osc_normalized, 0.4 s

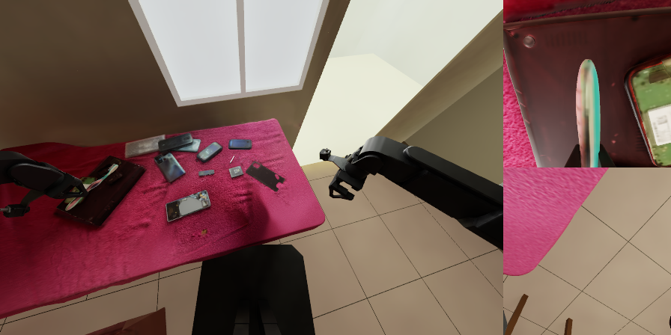R 436 -273 112, 0 0 -100, 79 -61 0, 99. L 410 585 85, 0 0 -100, 40 92 0, 9. Base. Camera 220 24 563, 53 -1 -85, 0 -100 1

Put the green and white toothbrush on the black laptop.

[0.000, 0.000, 0.000, 0.000, 0.000, 0.000, -0.99, -0.007, -0.053, -0.094, 0.018, -0.015, 0.006, 0.94, 0.000, 0.000, 0.000]
